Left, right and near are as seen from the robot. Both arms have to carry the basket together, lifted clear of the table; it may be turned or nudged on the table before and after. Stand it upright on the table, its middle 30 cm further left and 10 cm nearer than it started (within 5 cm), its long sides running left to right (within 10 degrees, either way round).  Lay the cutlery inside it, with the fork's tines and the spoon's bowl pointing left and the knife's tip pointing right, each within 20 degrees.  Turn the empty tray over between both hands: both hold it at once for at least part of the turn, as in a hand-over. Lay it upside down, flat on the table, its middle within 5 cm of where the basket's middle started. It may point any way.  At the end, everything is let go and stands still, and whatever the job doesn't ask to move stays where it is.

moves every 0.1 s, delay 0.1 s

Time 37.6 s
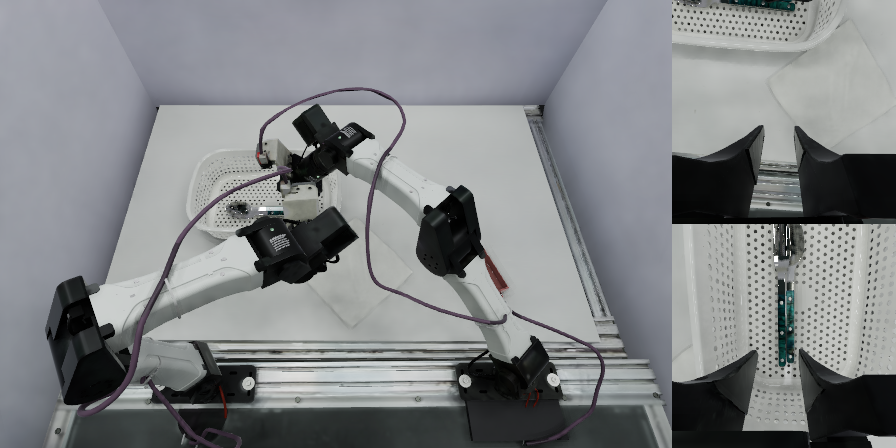C560 R476689375431573500497497600045 L485676332492577563599500512034

R534468490499511506500
R532470493502514507500
R530469500505516508500
R529470504507518508500
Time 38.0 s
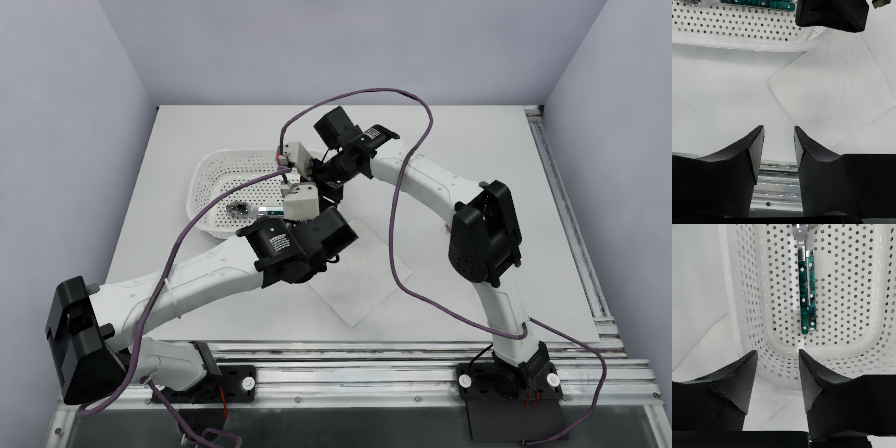C560 R489687365434575500505505600045 L485676332492577563599500512034

R529471507508518507500
R531475507507519506500
R531476506507519506500
R532478505506519505500
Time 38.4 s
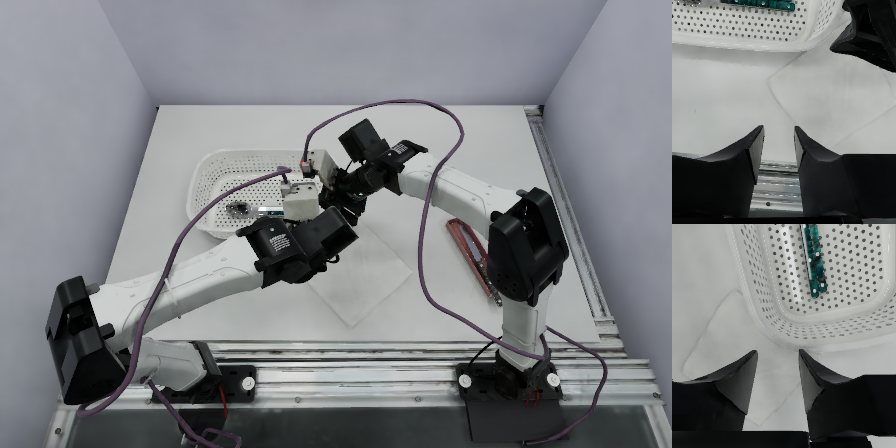C560 R503687359437577509522506597045 L485676332492577563599500512034

R532479505506519505496
R532479505506519505500
R533481504506519504495
R533483503506519504500
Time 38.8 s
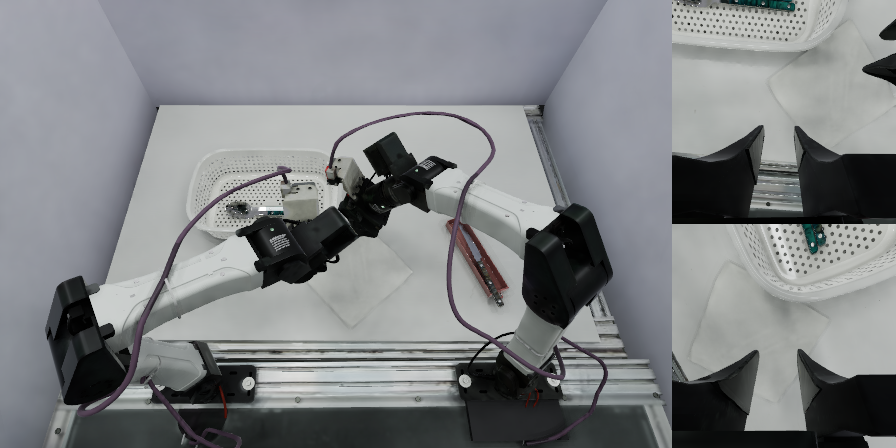C560 R513687354441579516535507594042 L485676332492577563599500512034

R533484503506519503500
R534485503505519503500
R534486503505519503500
R535487502505519503500
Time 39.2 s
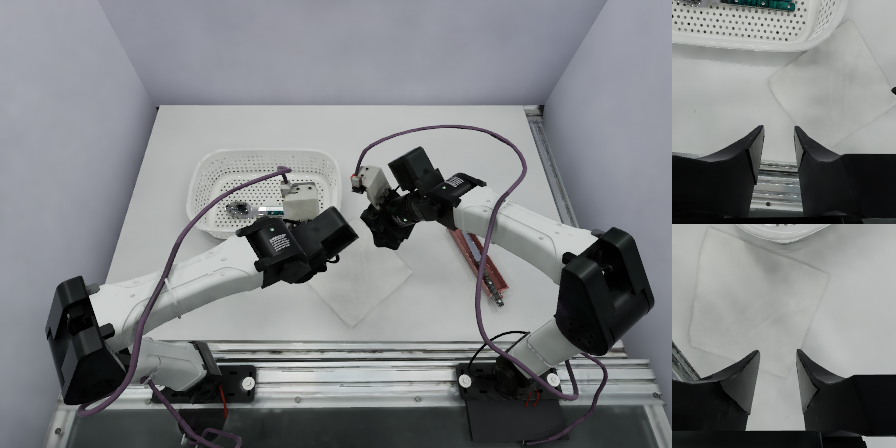C560 R526688348447582523549506587040 L485676332492577563599500512034

R536488500504519502500
R535488500504518502500
R536489499503519501500
R538493495502519500500
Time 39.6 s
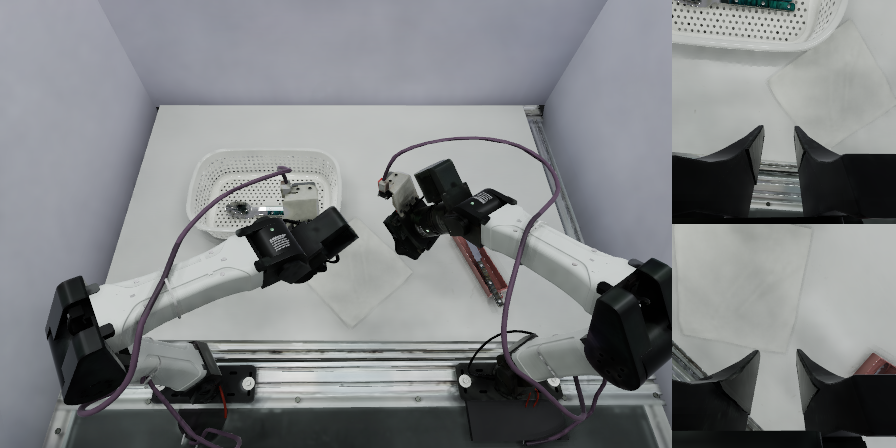C560 R538688344453583531562506579040 L485676332492577563599500512034

R540495492501519499500
R541496492500518499500
R541496492500518499495
R541496491500518499495
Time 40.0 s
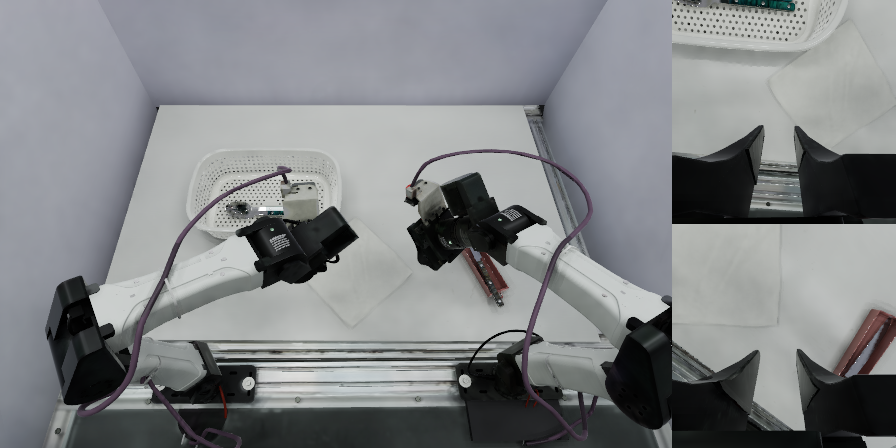C560 R550689339461584537573505568040 L485676332492577563599500512034

R541498489500518498500
R541498489500518498500
R542498489499517498500
R542500488499517498500
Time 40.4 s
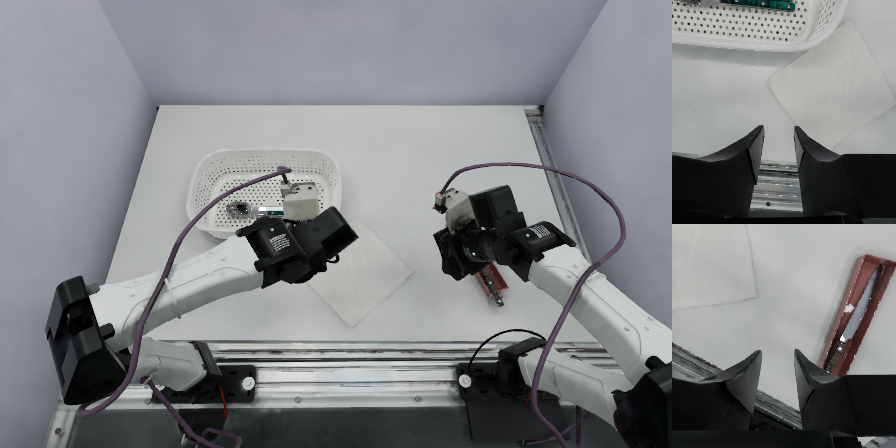C560 R563690333469586540583504555036 L485676332492577563599500512034

R542502487499517498500
R541504486499516497500
R528501493500511498500
R525502496500509497500
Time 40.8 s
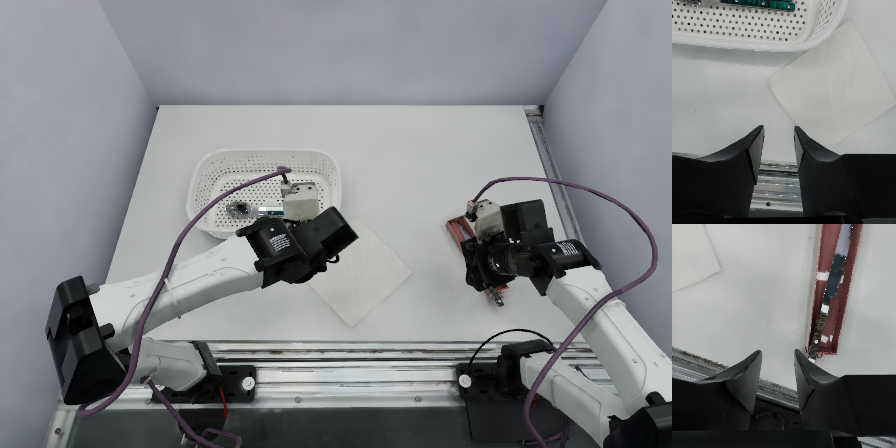C560 R577693327480589542593504537036 L485676332492577563599500512034

R522503498500507497500
R524505497501508497500
R520501500502506498500
R516500502503504498500
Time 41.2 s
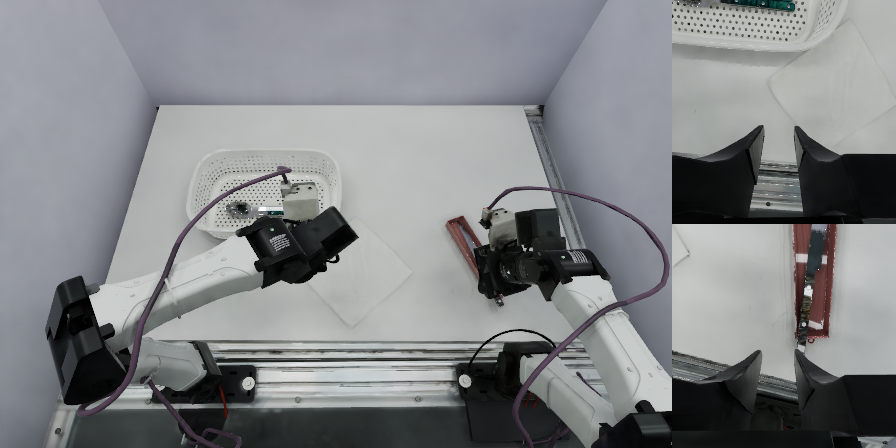C560 R582696324485590540595503530036 L485676332492577563599500512034

R514499504503503498500
R513500504502503498500
R512499505503503499500
R511498506503503499500
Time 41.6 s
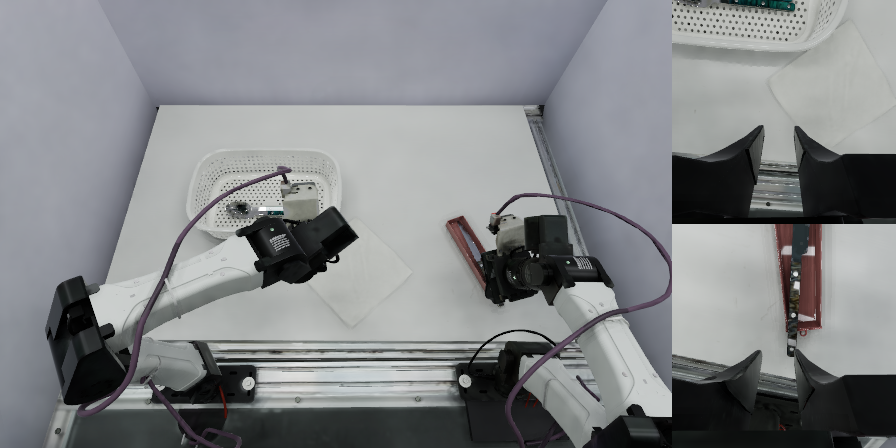C560 R586698322488591540597502526036 L485676332492577563599500512034

R510498506503503499500
R509498507504503499500
R509497507504502499500
R508496508504502499500
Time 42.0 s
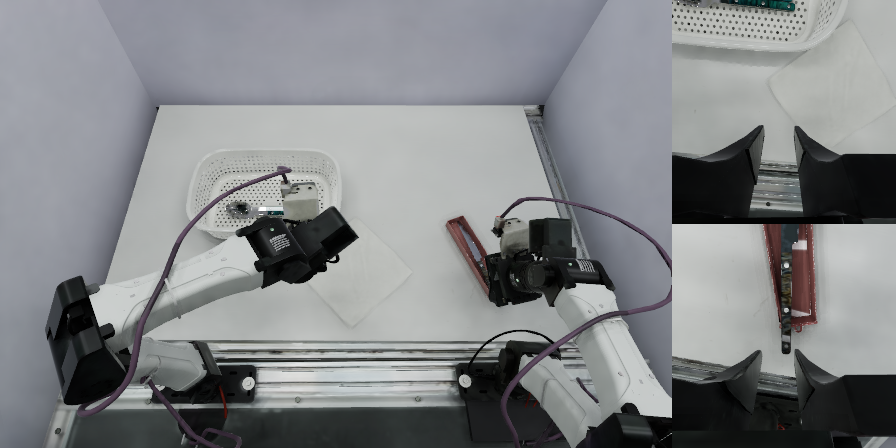C560 R588700320489592539597501523036 L485676332492577563599500512034

R506494511505501499500
R504493511505500499500
R503493511505500499500
R503493512505500499500
R503493512505500499500
R503493512505500500500
R503493511504500500500
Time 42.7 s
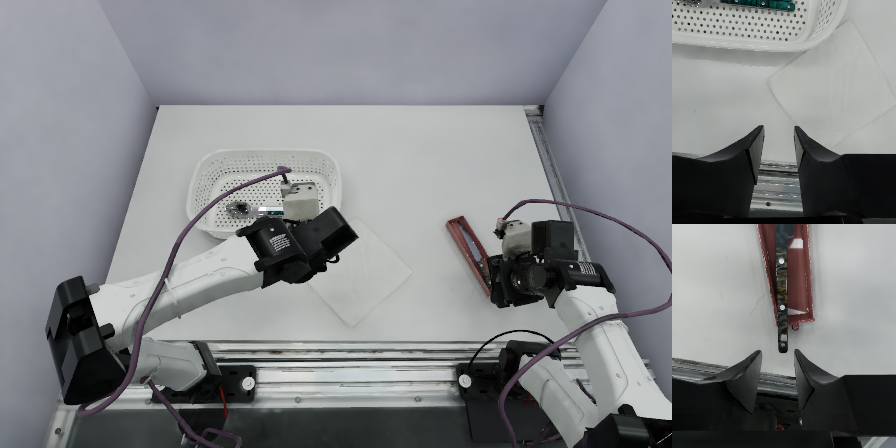C560 R589700320490592539598501522036 L485676332492577563599500512034

R502493509504500500500
R500494508
R499494506
R499495505
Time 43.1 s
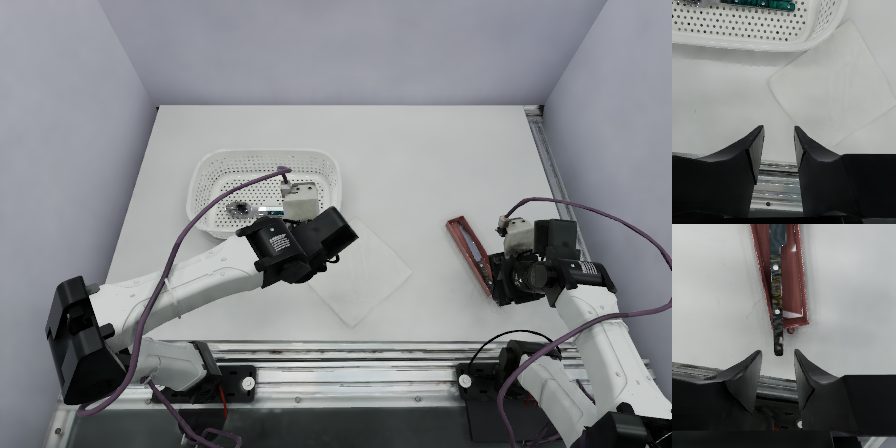C560 R590699322491591541598500522036 L485676332492577563599500512034

R499497502
hold
hold
hold
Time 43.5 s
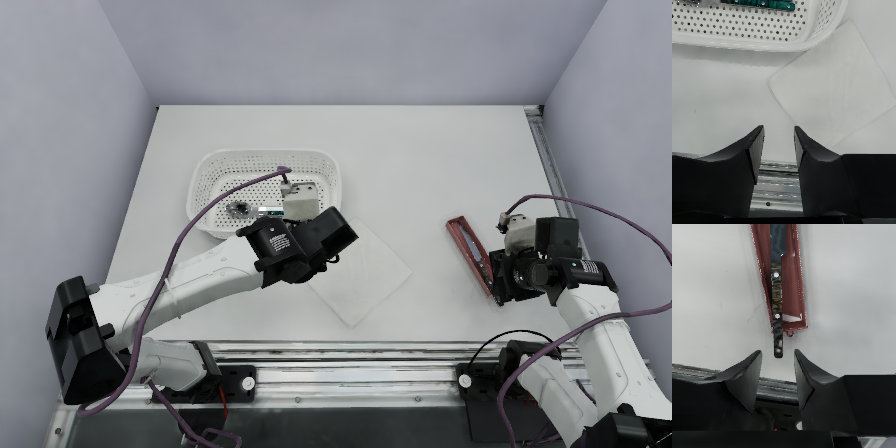C560 R590698323490590543597500522036 L485676332492577563599500512034

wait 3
R499509499 L501499502500501498500
R499517499 L502498504500502496500
R499517499 L504497508499504492500
R499516497 L506496510498506489500
R499511497 L507494513498508485500
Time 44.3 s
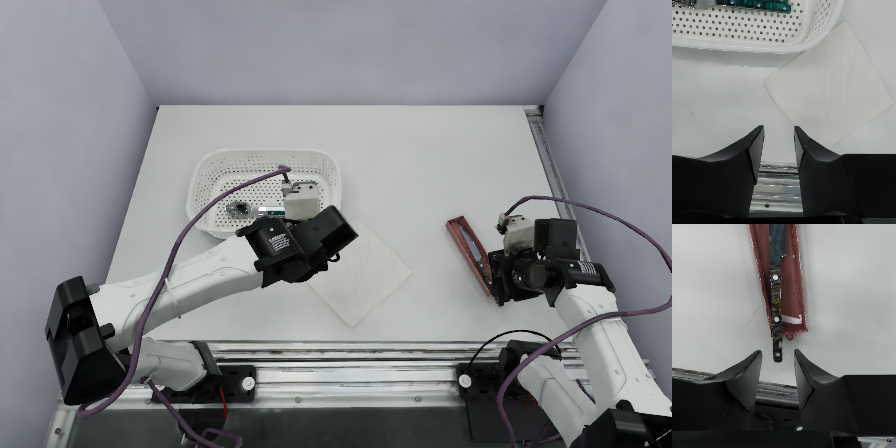C560 R590700323490590543598500522036 L485677333495577563599498511034

R499508497 L510491513498509482500
R499509496 L514490513498511481500
R499509495 L516490513498512480500
R499513495 L518490514498513480500
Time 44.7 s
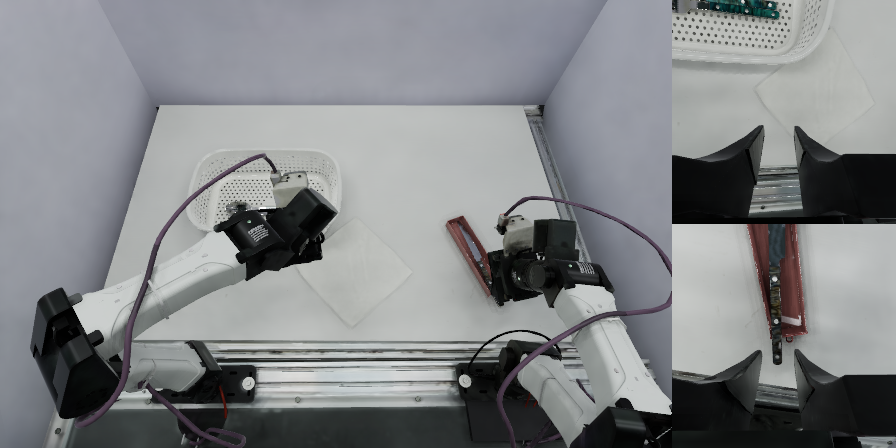C560 R590701324490589544598500522036 L485676337507579561599485508034

R499516497 L518490513498514480500
R500518499 L519488513499514479500
R500518501 L519486513500514478500
R501511503 L519486513500514478500
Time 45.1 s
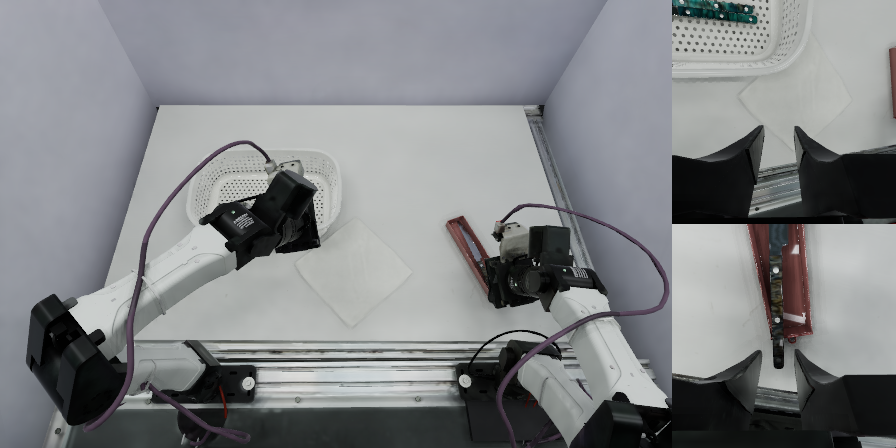C560 R590706322490590542598500522036 L488675342523579557595470502034

R501505504 L519484513501514478500
R501500504501500499464 L520483513501514478505
R500500502501500499464 L520484513501515478505
R500485500503500501477 L520487512501514479505
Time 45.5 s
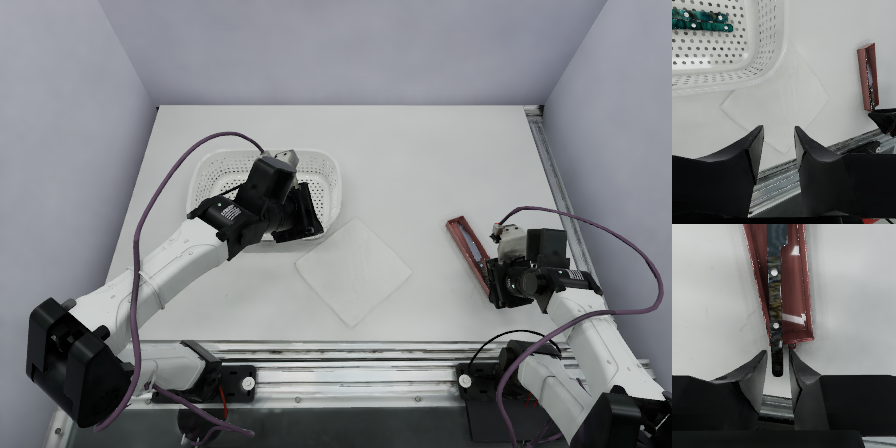C560 R590708323490590542598500522018 L490673346540574554589454497036

R500470500507500501489 L519489512500514481500
R500464500508500502489 L517491509501513484500
R489458506509501508489 L517489509501513483500
R478460509508502514490 L516486511502513482500
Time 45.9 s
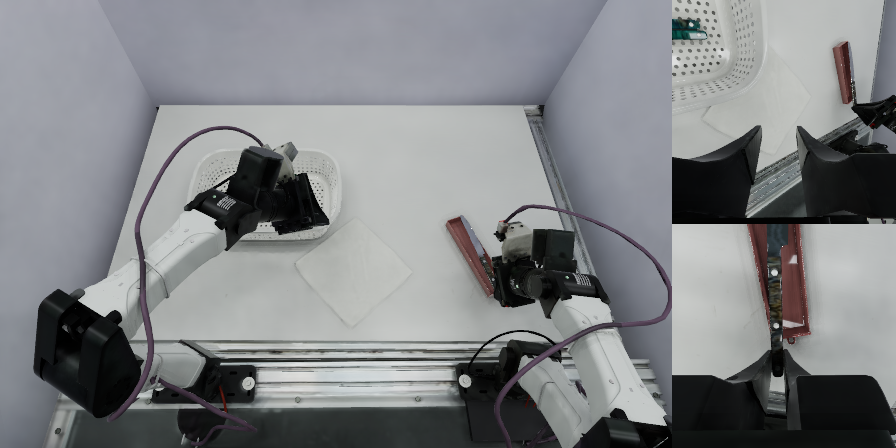C560 R590702323490587549598499522012 L493672350553569549581442493039

R477472505504501514490 L514486509502511484500
R470476508504503519490 L513487510502511484500
R462477511504504523490 L514485510502512482500
R455475516506505527490 L515483513502513480500
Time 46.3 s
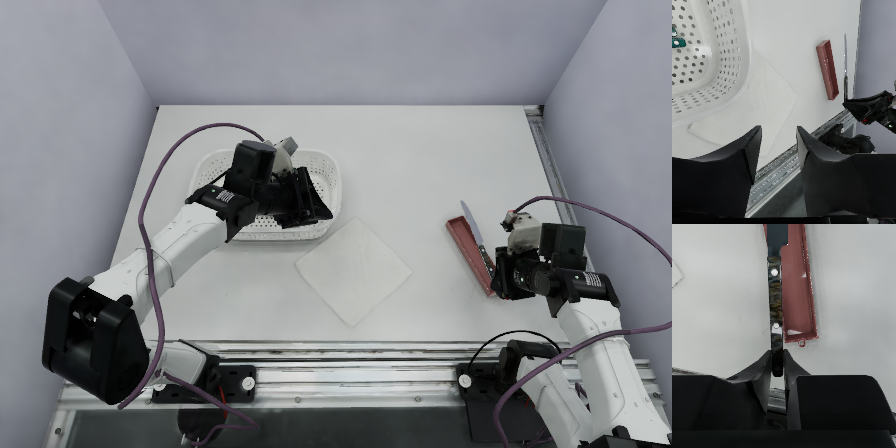C560 R585696325481583553598510519012 L495671353564563544574433490039

R451471522508506529490 L515483515502513479500
R451468527510507530490 L515480514502513478500
R451468528510508531490 L516476514502513476500
R451469527509508532490 L515473514503513476505
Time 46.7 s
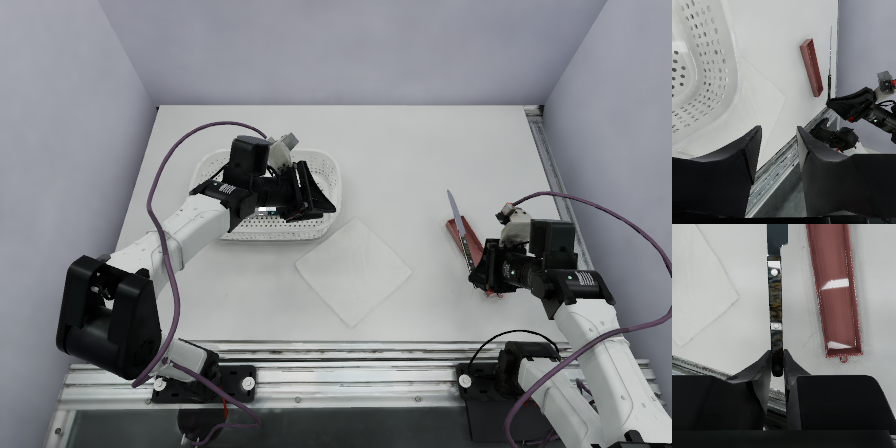C560 R572691329465575557593532516012 L497672357574555538563423488039

R451471525509508532490 L515472515503513476505
R451470525509508532490 L514470515504513476505
R452468527509508532490 L513468515504513476500
R453465528510509533490 L512466515505513475500
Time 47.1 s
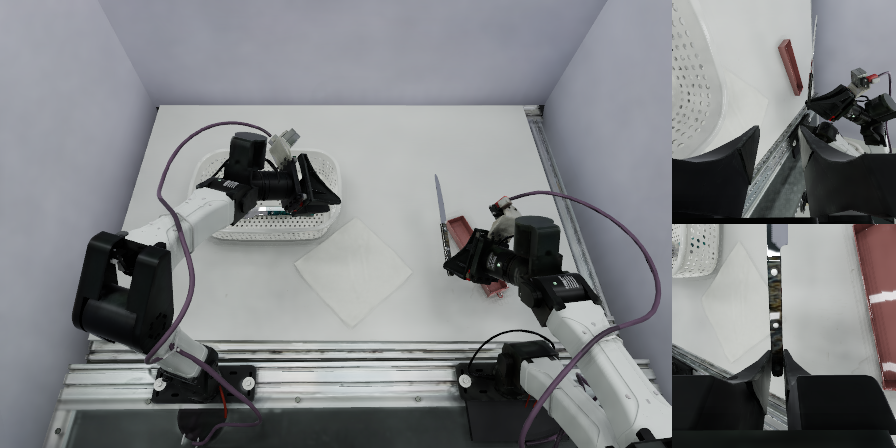C560 R559687334451561562583555511012 L500672361585543531548413488045

R454464530510509533490 L511466515505513476500
R455464530511510533490 L510467514505514476500
R456461532512511533490 L509467514505514476500
R457457533513512533490 L508467513505514477500
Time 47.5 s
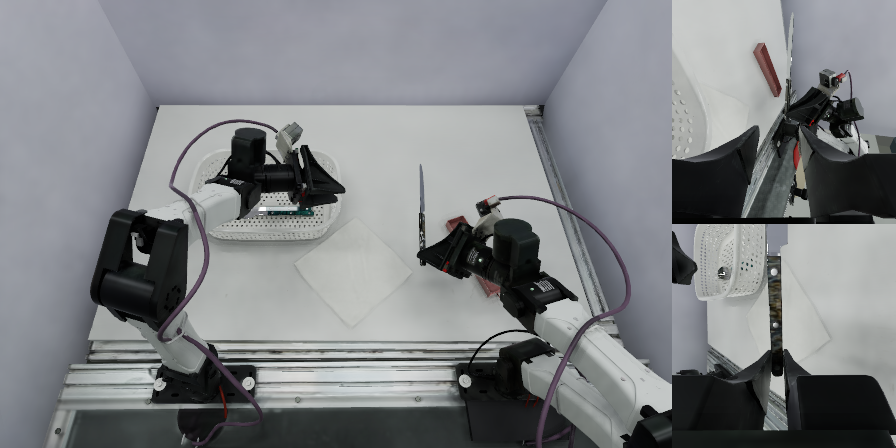C560 R545685338440546566566574509012 L503670366593527525531406488045

R458453534514512534490 L507468512506513477500
R459450534515513535490 L507469510506513478500
R462448532515513534490 L507470508507513479500
R474450526515511529490 L504473504507511484500
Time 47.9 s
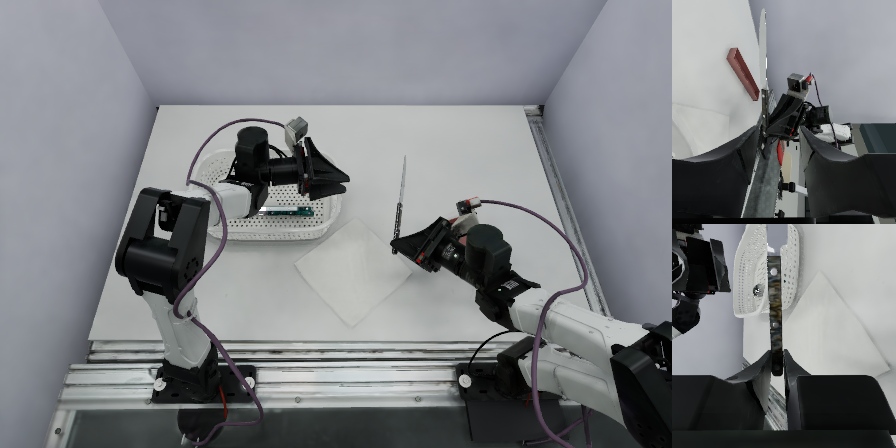C560 R532683344436530571548588506012 L507668371598509519511401489045

R479448523515511527490 L505476499508510487505
R484450521514510525490 L505479495508509490505
R483456518512508523490 L507482494508508491500
R484461516511507521490 L506488496507507493500
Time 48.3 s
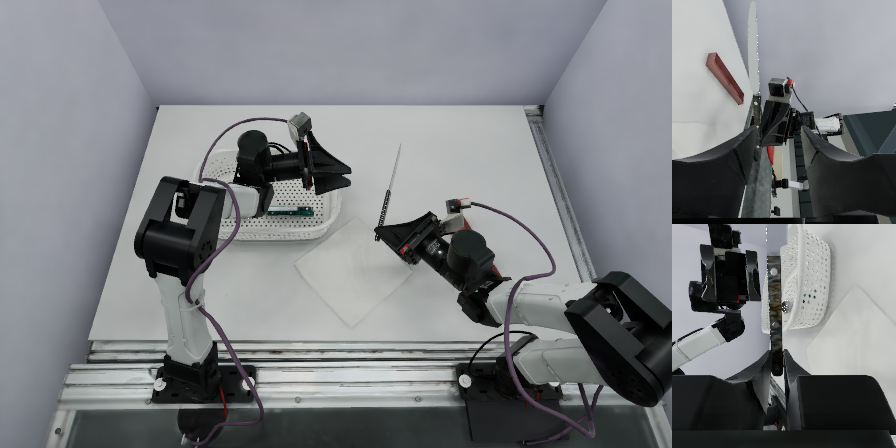C560 R523678349438513577530595508012 L509665374599496515498401488050

R489460514511506518490 L506490494506506495500
R490457513511506517490 L507492493506506497500
R491457512511505515490 L507493492506505498500
R490460512510505514490 L508496492506504498500
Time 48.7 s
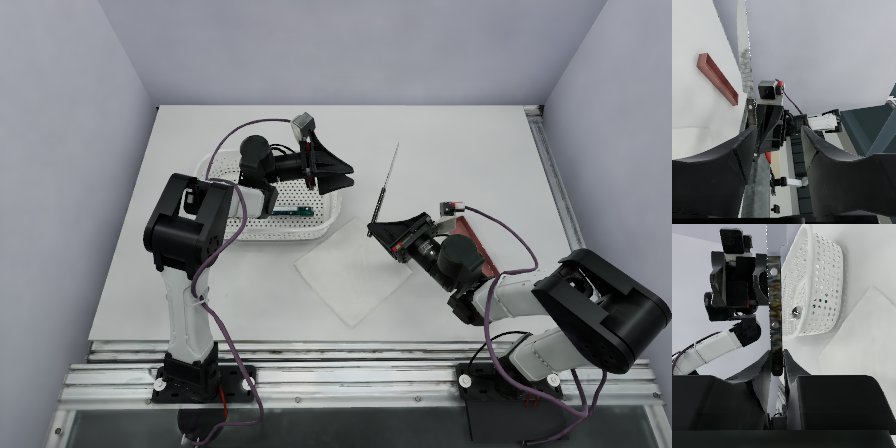C560 R521676351439507579523597509012 L510665373599493512494401488050

R490466511509504513490 L509499493505504499500
R490469510508504513490 L509501494504503499500
R491470510508504512490 L507502495504503499500
R493470508507503511490 L505500497504502499500
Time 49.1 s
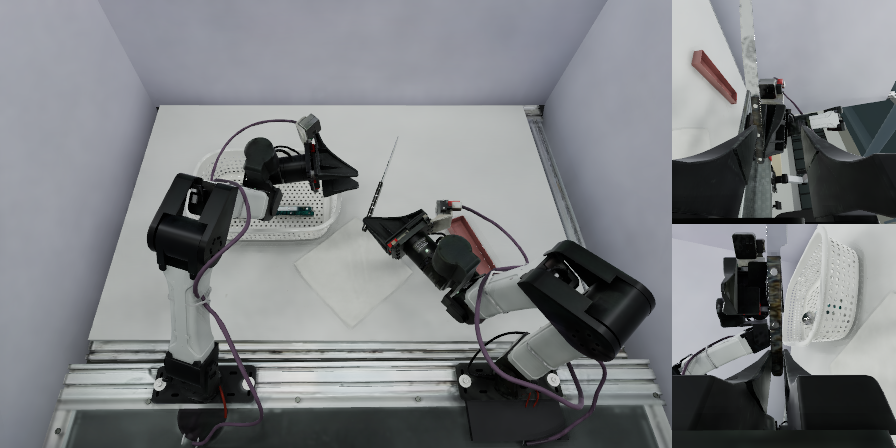C560 R518674352441501581517598511012 L513665371599492510493401487050

R496470507507503509490 L502499499504501499500
R498472506507502508490 L501498499504501499500
R498474505506502507490 L501497499504501499500
R497474505506502507490 L501497499504501500500
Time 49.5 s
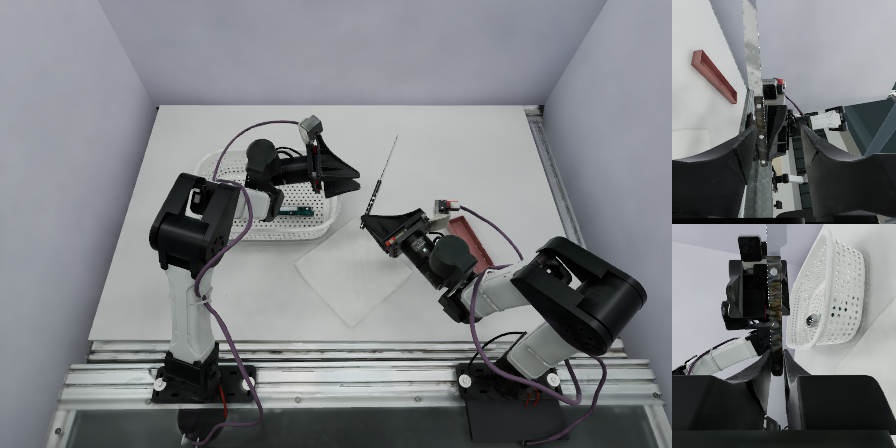C560 R518673353442499581515598512012 L513665371599492510493401486050

R497475505506502507490 L501498499503501500500
R498477504506501506490 L501498499
R499484502504501504490
R500492501502501502490
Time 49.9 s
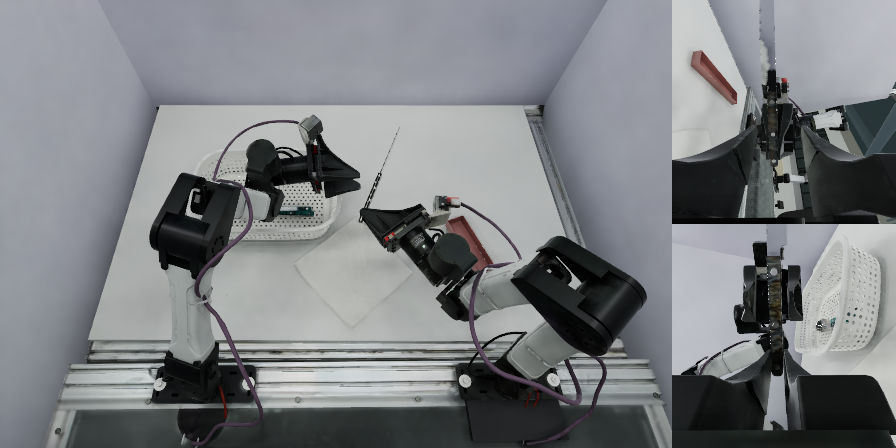C560 R517668354443493582510598516012 L513665371599491509493401485050

R500497500
hold
hold
hold
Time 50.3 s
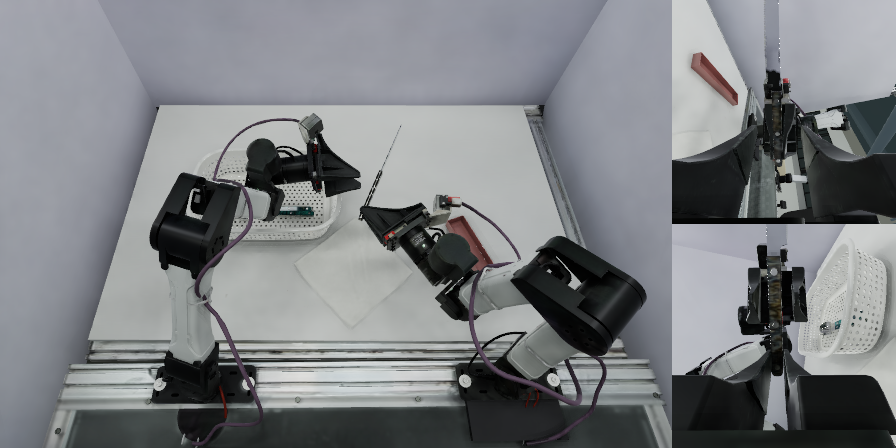C560 R517667354444491582509598517012 L513665371599491509493402483050

hold
L507502497500500499500
L513504495500499499500
L514504495
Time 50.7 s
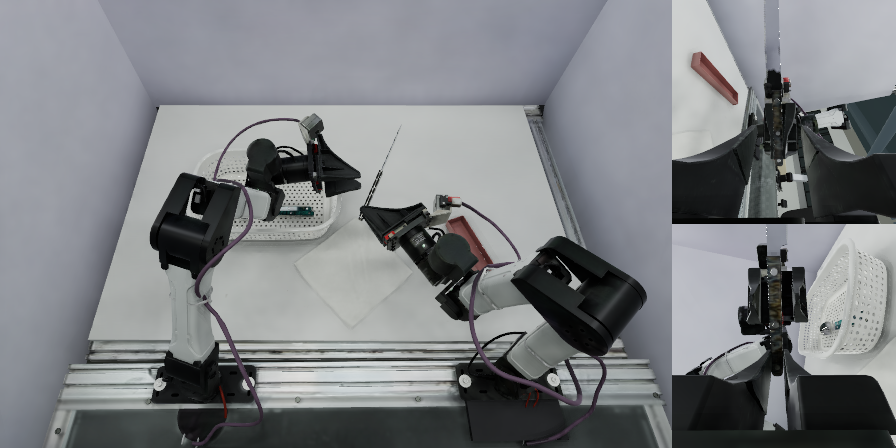C560 R517667354444491582509598517012 L514665370599491508493402483050

L509504498
L503504503500496499500
L498505505499495499500
L498505505499495500500
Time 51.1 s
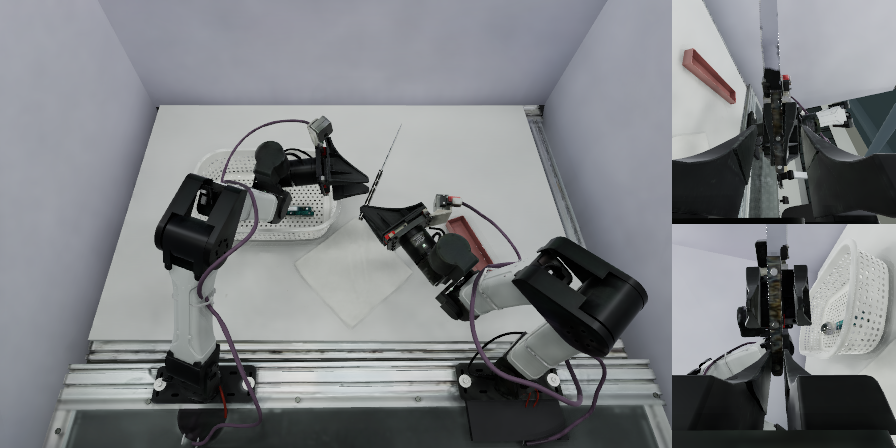C560 R517667354444491582509598517012 L518665368599490506492402481050

L498506505498496500500
L498506504498496500500
L498506503497497500500
L498506502497498500500
